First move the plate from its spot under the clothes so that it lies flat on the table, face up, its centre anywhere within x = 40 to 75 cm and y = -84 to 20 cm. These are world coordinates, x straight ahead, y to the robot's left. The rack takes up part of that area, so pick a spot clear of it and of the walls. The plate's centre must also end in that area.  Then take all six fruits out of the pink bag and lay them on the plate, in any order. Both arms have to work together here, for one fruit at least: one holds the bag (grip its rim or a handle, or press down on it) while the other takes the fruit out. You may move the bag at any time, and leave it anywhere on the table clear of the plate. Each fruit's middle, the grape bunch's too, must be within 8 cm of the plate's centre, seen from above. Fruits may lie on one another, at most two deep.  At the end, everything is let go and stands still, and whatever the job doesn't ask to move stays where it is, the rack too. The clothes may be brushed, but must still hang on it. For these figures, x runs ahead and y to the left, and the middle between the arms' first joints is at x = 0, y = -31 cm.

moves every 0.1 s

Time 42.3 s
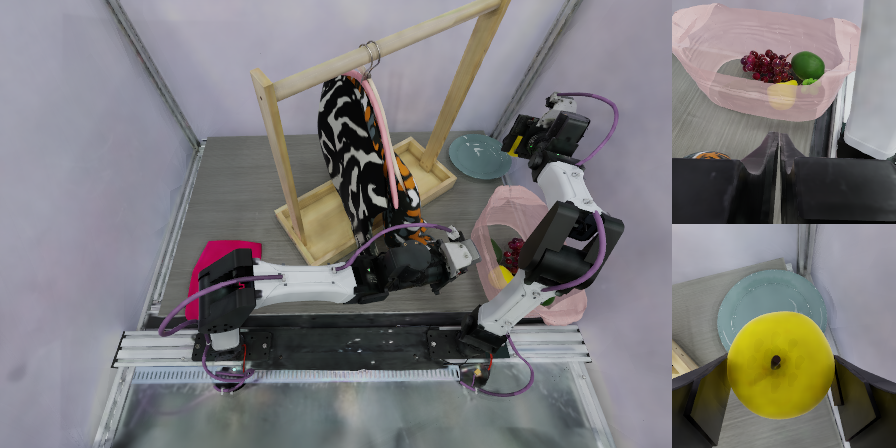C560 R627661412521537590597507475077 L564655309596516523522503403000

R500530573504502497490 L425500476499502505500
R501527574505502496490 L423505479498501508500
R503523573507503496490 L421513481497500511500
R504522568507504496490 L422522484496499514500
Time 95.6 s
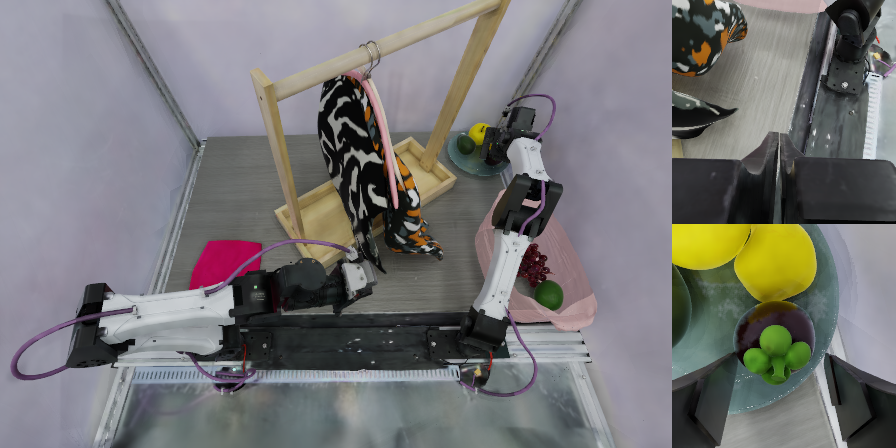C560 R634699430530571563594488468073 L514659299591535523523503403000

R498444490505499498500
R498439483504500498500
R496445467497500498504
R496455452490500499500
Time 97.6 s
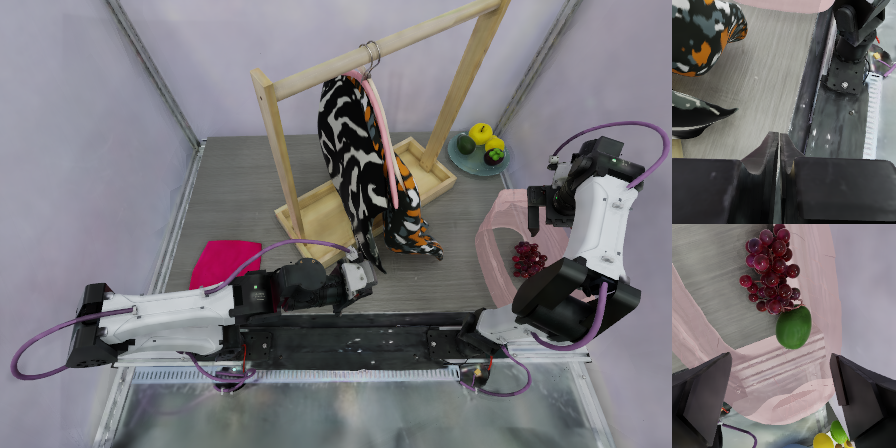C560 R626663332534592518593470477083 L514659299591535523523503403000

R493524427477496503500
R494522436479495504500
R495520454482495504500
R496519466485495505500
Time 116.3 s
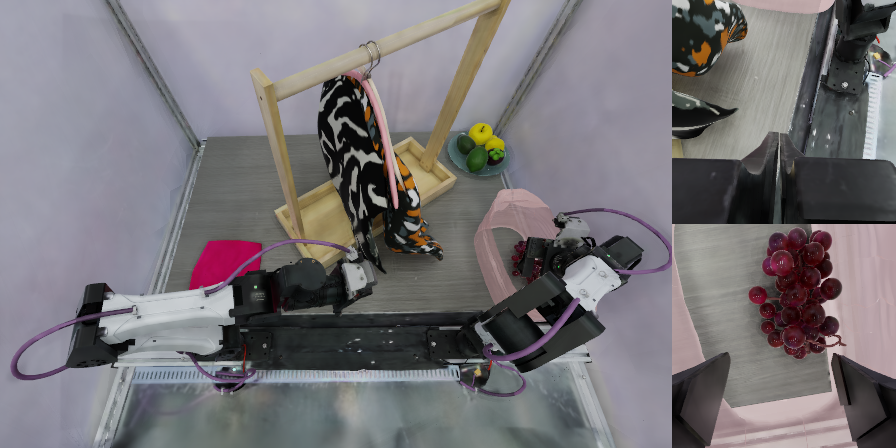C560 R628694325513578561598497482085 L514659299591535523523503403000

R519534515503498492500
R519528515503499493500
R517520514503499493500
R514517511503499494500
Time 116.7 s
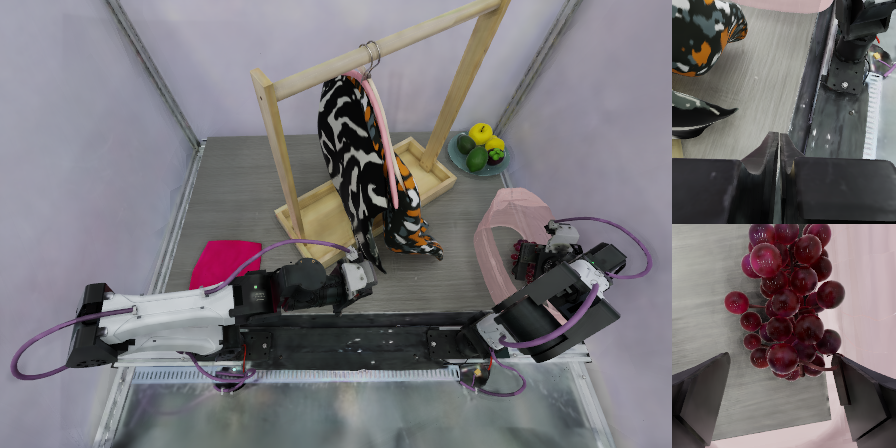C560 R631703327515577562598495483085 L514659299591535523523503403000

R510513509502499496500
R508509508501499496500
R507504508501499497500
R506502506501499497500
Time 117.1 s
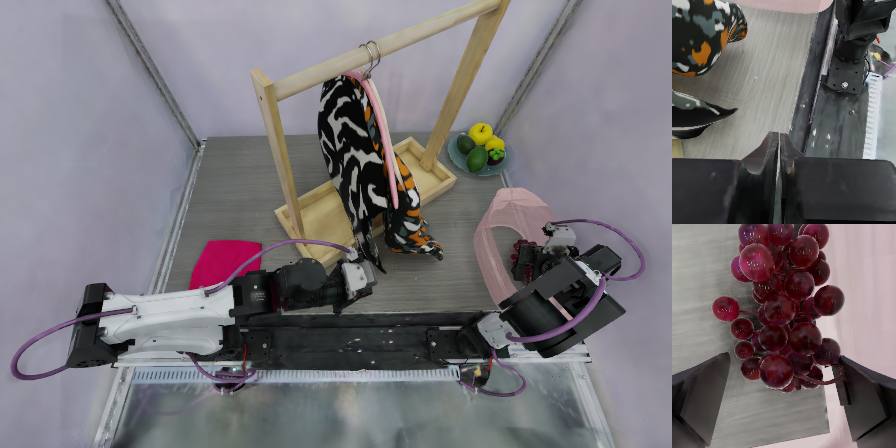C560 R632706328516576563598493483085 L514659299591535523523503403000

R504502505
R503502504
R503502504
R503502504
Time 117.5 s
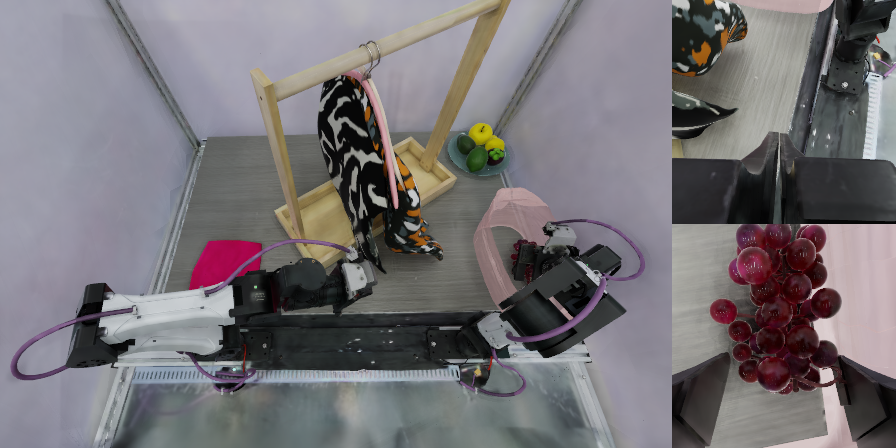C560 R633706329516575563598493483085 L514659299591535523523503403000

R502502503500500499460
R502501502500500499460
R502500501500501499460
R501500500499501500460
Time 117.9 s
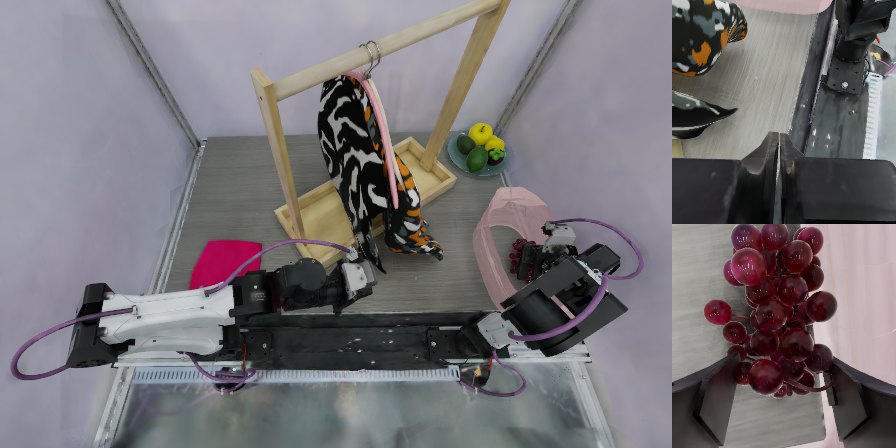C560 R633706330516575564598492484069 L514659299591535523523503403000

R501500500499501500460
R501500499499501500460
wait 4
R501496499
R500491498
R499478497
R497465496
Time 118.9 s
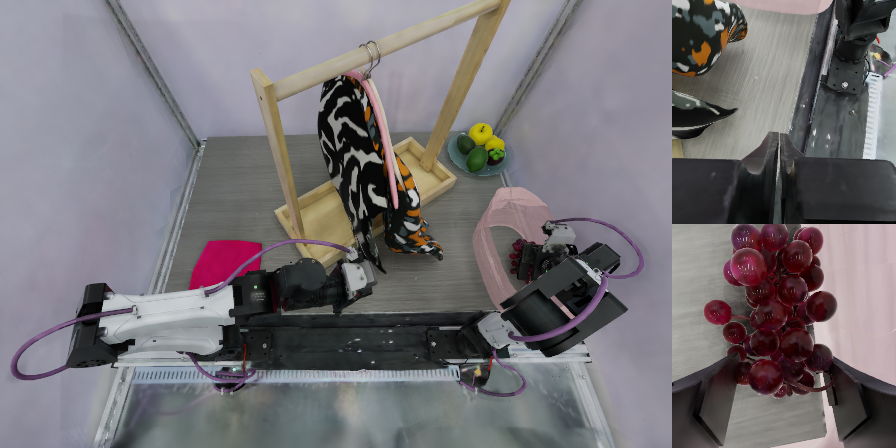C560 R633705329516577562598493484069 L514659299591535523523503403000

R496448496
R497435498502499498490
R496431498
R492434496
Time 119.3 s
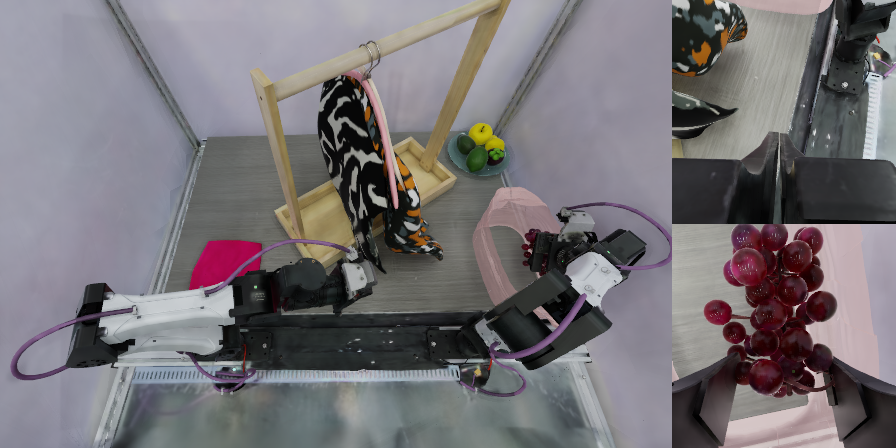C560 R634688329519575563598489483069 L514659299591535523523503403000

R489437495500499503490
R487439495500499504490
R487437504501500503490
R487436513502501502490
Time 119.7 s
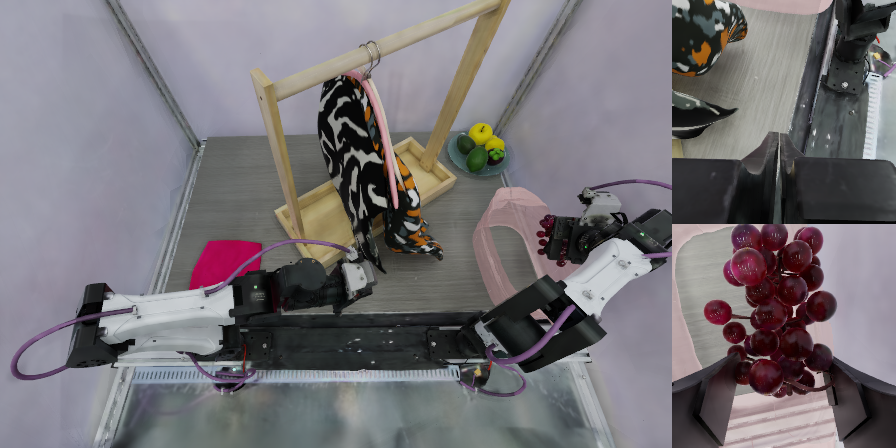C560 R634671329519575563598489483069 L514659299591535523523503403000

R486449535503502501490
R486465552504503502490
R488484565503505502490
R494491571505508501490
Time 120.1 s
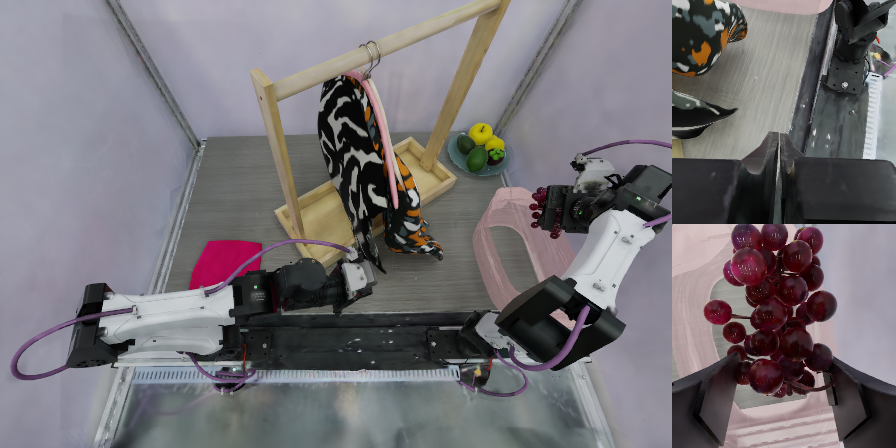C560 R627661346516576563599491487069 L514659299591535523523503403000

R502487576507510497490
R506482579510511495490
R508478582512511494490
R507477583513511494490
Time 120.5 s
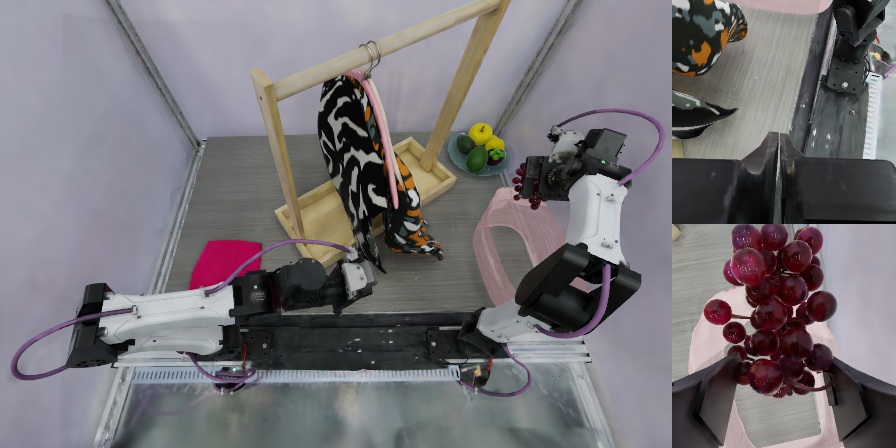C560 R625663369519576562598490482069 L514659299591535523523503403000

R506477584513510494490
R505477584513509494490
R505478583513509495490
R504480582513509495490
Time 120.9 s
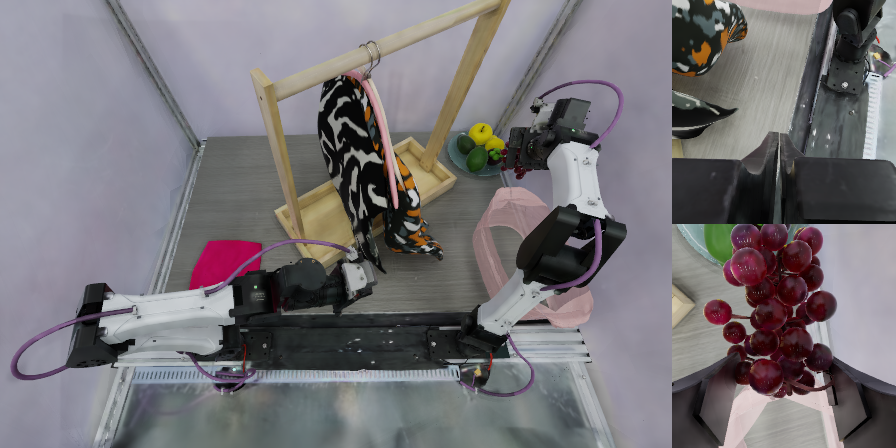C560 R624664394525572565597487477069 L514659299591535523523503403000

R504484577513508495490
R503488574514507495490
R503493570514506496490
R503495569515506495490
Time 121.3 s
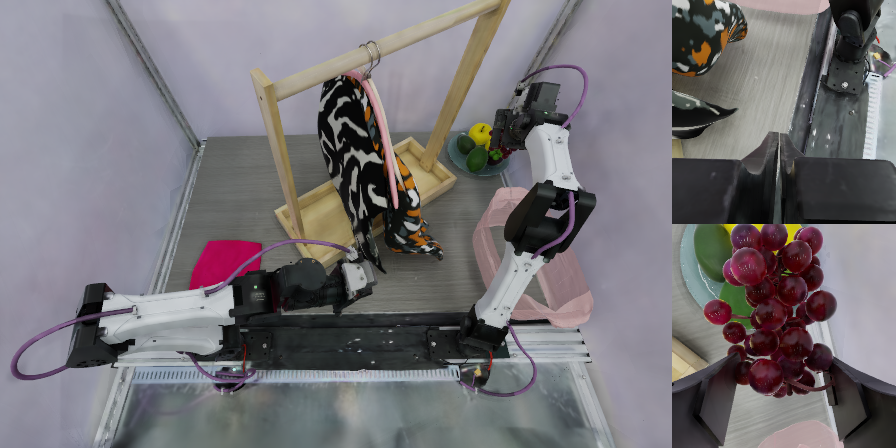C560 R623667413529568567595486473069 L514659299591535523523503403000

R506499562514505496490
R507504554513504496490
R509509542511503497490
R511512535510503497490
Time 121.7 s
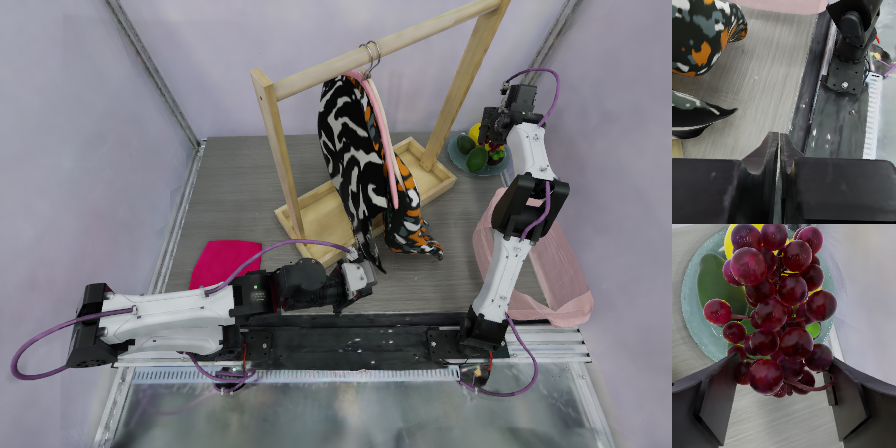C560 R624679430532566569594485471069 L514659299591535523523503403000

R510508526508503498490
R509502521507502499490
R506494517506502499490
R505495511504501499490
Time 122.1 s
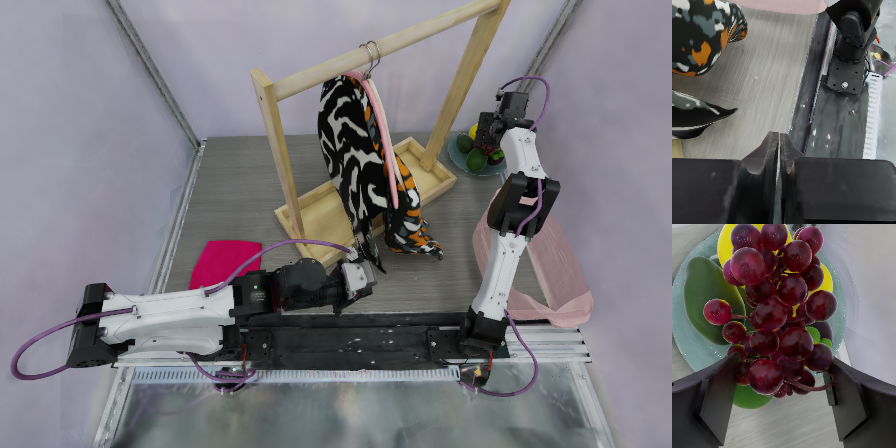C560 R625686434532565569594486470069 L514659299591535523523503403000

R504494507503501499490
R504493504
R504493503
R504493503
R504492503
R504492503
R504492503
R504492503
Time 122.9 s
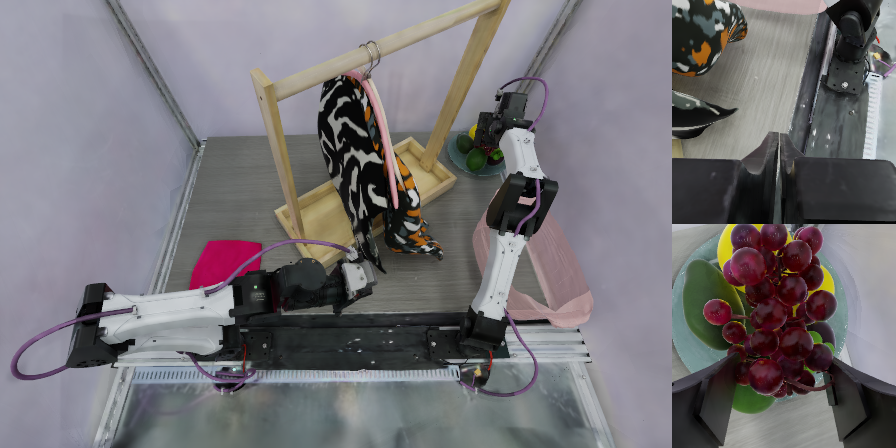C560 R625687435532565569594486469069 L514659299591535523523503403000

R503492503
R503492502
R503492502
R502494501
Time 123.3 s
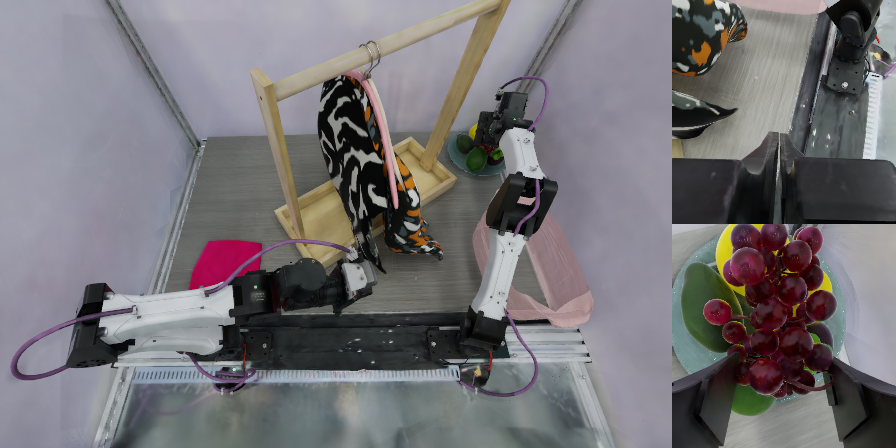C560 R625686436533564569594485469069 L514659299591535523523503403000

R502494501
R501496500
R501497500
R501496500
R501497500
R500497500
R500497500
R500497501
R500497500
R500497500
R500497500
R499498500
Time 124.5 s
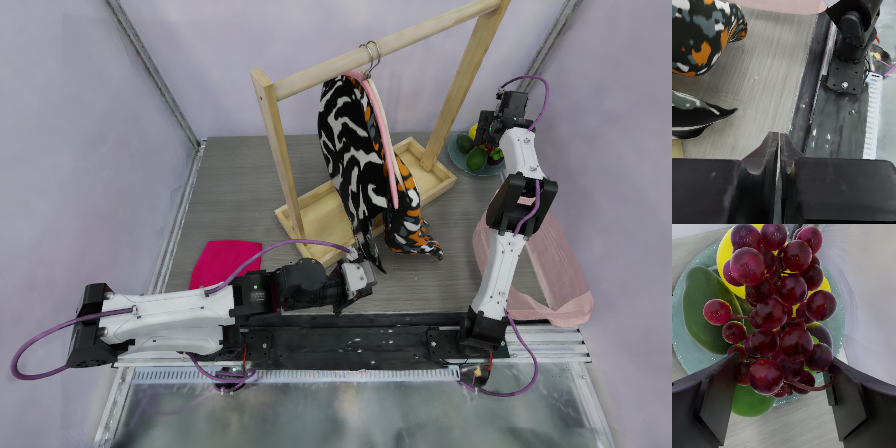C560 R626686436533563570594485469069 L514659299591535523523503403000

R499498500
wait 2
R500500499
R500501499
R500503499
R499503500
R499501501
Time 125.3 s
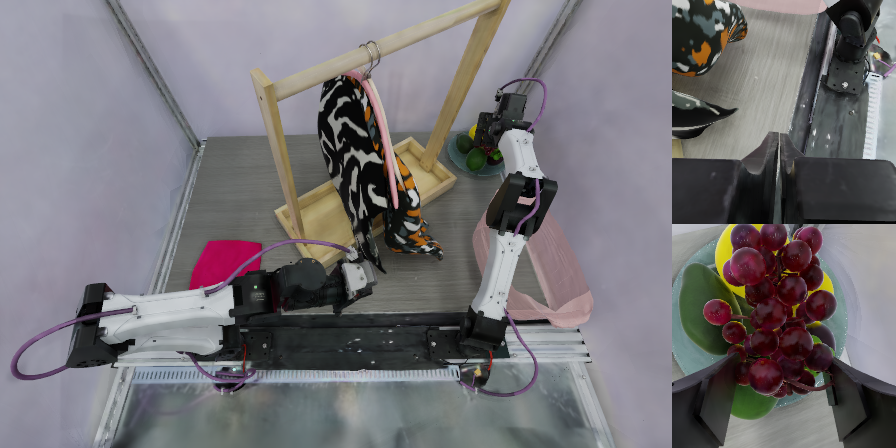C560 R626688436533563570594485469069 L514659299591535523523503403000

R499500500
hold
R500499498
R500499498499500501519
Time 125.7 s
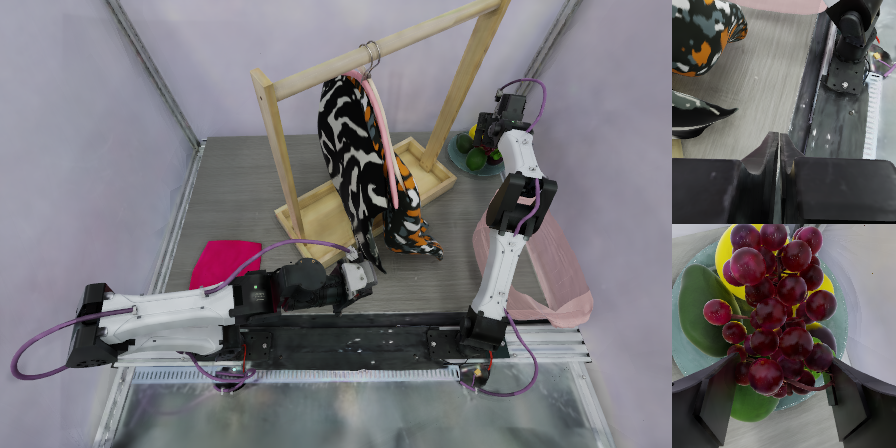C560 R626688436533563570594485468069 L514659299591535523523503403000

R499499497499500501519
R499499498499500501518
R498499498
R499500498
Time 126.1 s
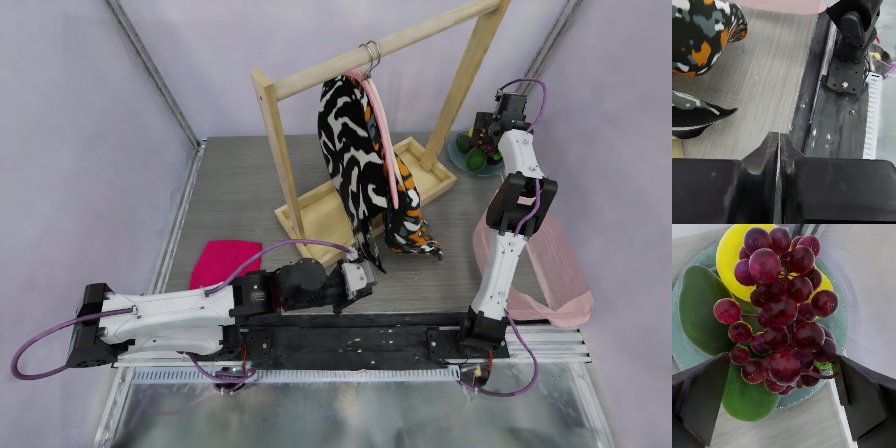C560 R626688436533563570594485468086 L514659299591535523523503403000

R499500498
R499500498
R499495498
R499489498501500500500
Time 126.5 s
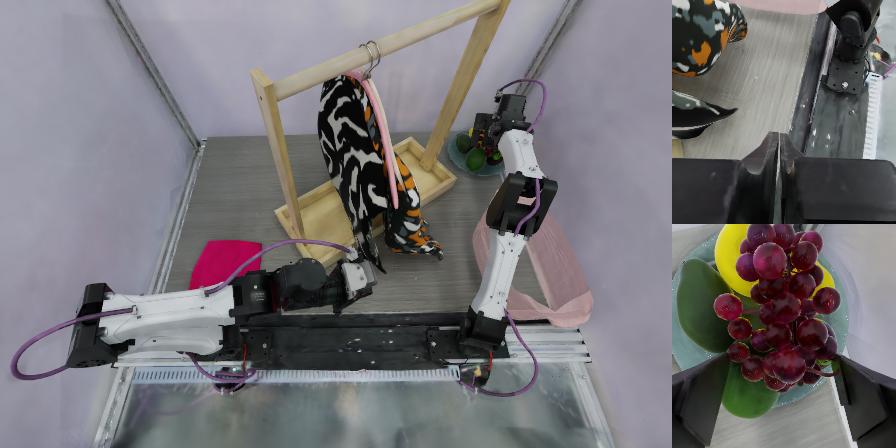C560 R625688436533564569594485469086 L514659299591535523523503403000

R498476497503500499500
R498464496505500499500
R498456496506500498500
R498456495506500499500
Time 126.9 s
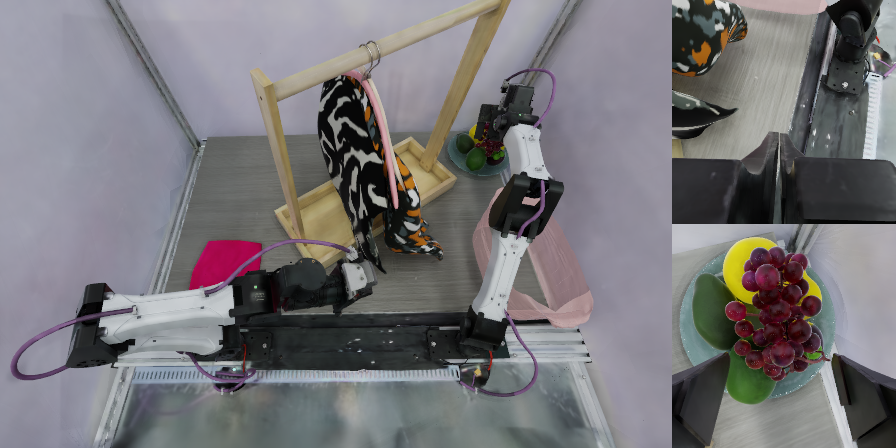C560 R625676435534560573594486468086 L514659299591535523523503403000

R496460499507500498500
R496462503510500497500
R496470505509500497500
R496477507509500498500
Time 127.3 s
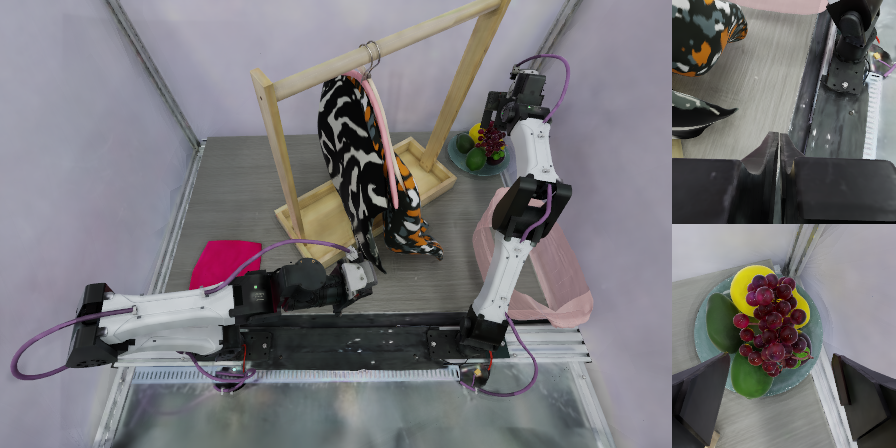C560 R625665434535554577593486467086 L514659299591535523523503403000

R497490507506500498500
R497503507
R497511506
R496511506
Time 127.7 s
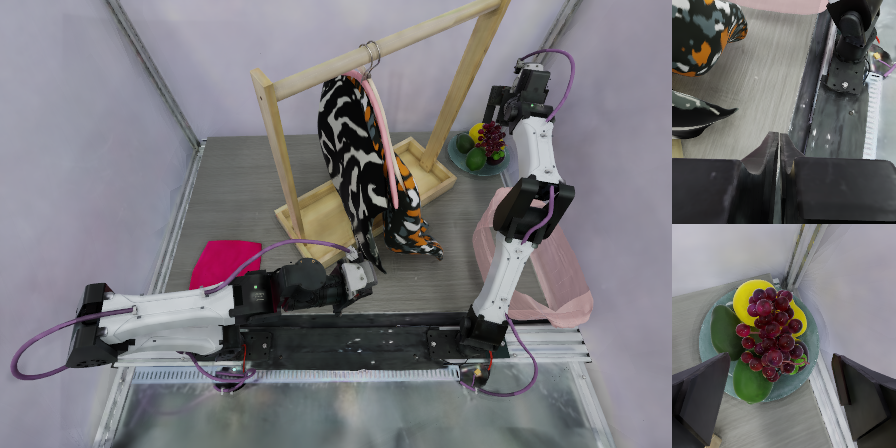C560 R625660434536549579593487466086 L514659299591535523523503403000

R496511506
R496511506
R497511505
R498510504
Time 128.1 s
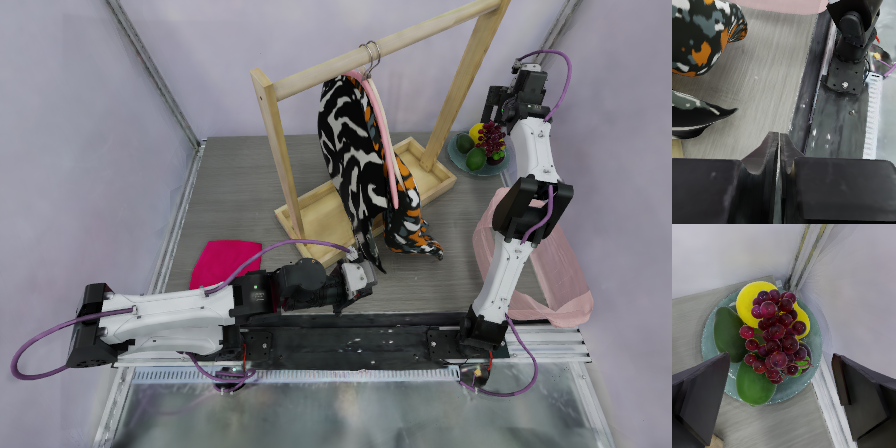C560 R624660435535548580593487467086 L514659299591535523523503403000

R501509502
R502508501
R502508500
R501507500
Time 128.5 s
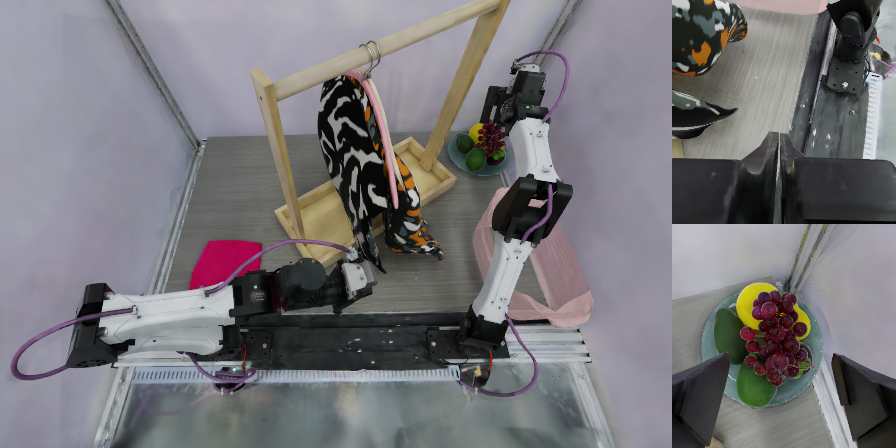C560 R624661436536548580593486466086 L514659299591535523523503403000

R501506500
R501506500
R501506500
R501506500
R501505500
R501504500
hold
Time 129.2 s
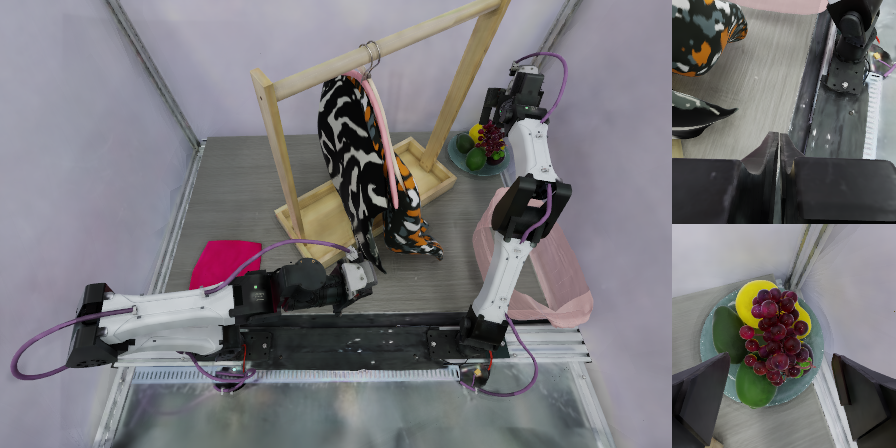C560 R624662436536549580593486466086 L514659299591535523523503403000

hold
hold
hold
hold
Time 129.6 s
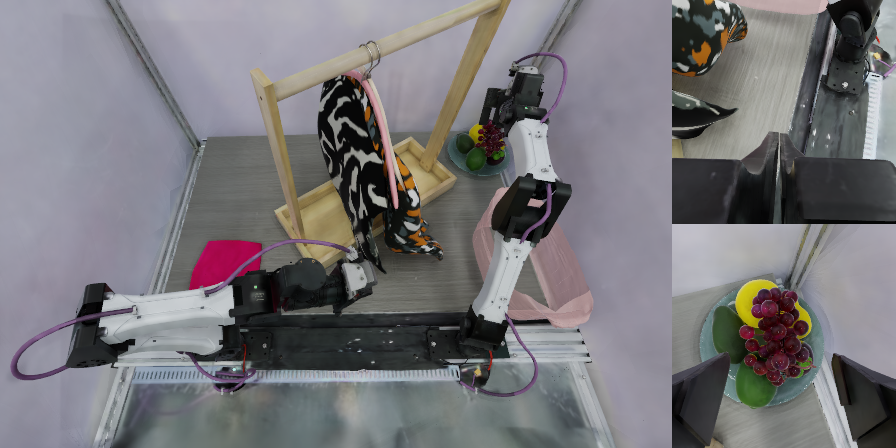C560 R624662436536549580593486466086 L514659299591535523523503403000

hold
hold
hold
hold
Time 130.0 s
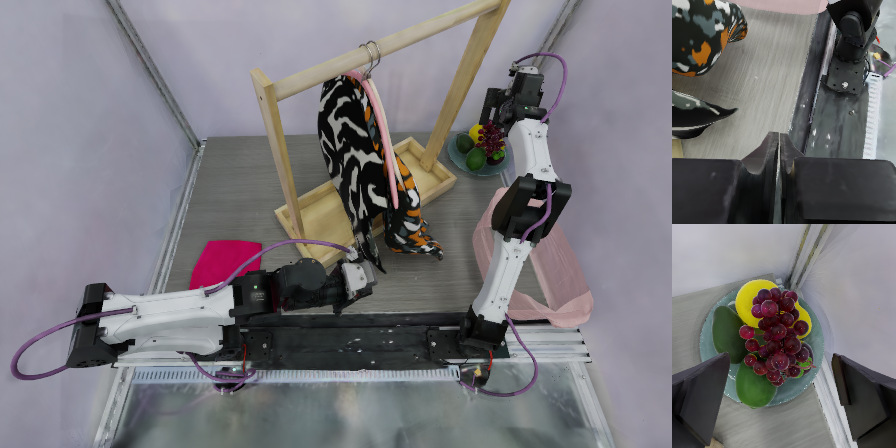C560 R624662436536549580593486466086 L514659299591535523523503403000

hold
hold
hold
hold
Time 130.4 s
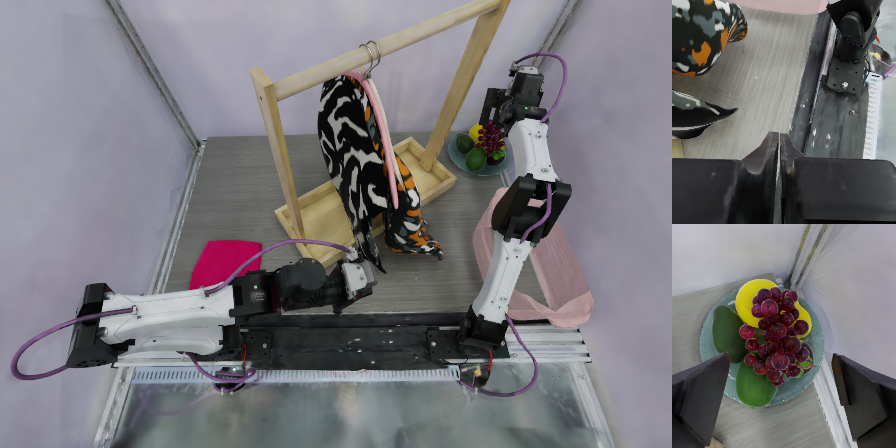C560 R624662436536549579593486466086 L514659299591535523523503403000

hold
hold
hold
R500498500
done
